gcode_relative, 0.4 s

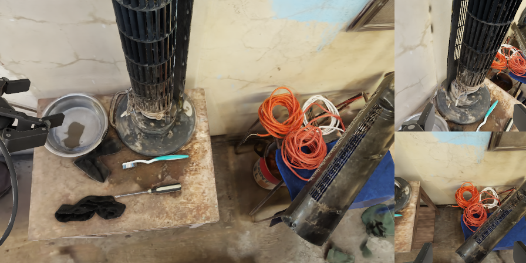R 371 -365 534, 49 1 -87, -1 -100 -2, 88. L 557 233 385, 44 -61 -66, -77 -64 8, 88. Camera 318 45 869, 31 -11 -94, -12 -99 7

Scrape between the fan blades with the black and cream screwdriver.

T2 G91 G1 X12.0 Y-70.7 Z-52.1 A-4.9 B-8.2 C-12.4 S87.6
